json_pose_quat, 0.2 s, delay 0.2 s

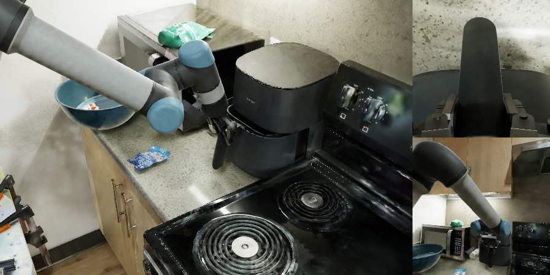R 688 -105 134, 34 3 -94, -7 100 1, 31. Camera 123 -902 787, 44 70 -56, 85 -53 0
{"arm": {"position": [0.688, -0.105, 0.134], "rotation": [0.173, -0.034, 0.984, 0.009], "gripper": 0.031}}

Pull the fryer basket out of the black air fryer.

{"arm": {"position": [0.585, -0.113, 0.134], "rotation": [0.175, -0.034, 0.984, 0.008], "gripper": 0.000}}
